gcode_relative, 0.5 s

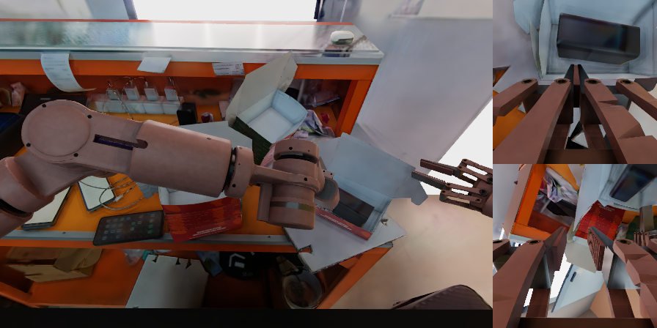R 394 -374 207, 76 59 -27, -65 66 -38, 26. L 389 -187 87, 34 -38 -86, -59 -80 12, 0. Base. Head 0 46. Camera 58 0 575, 69 1 -72, 0 -100 0

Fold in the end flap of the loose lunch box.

T1 G91 G1 X20.1 Y14.0 Z-6.4 A0.6 B0.7 C0.3 S23.6
T2 G91 G1 X0.0 Y-0.4 Z0.0
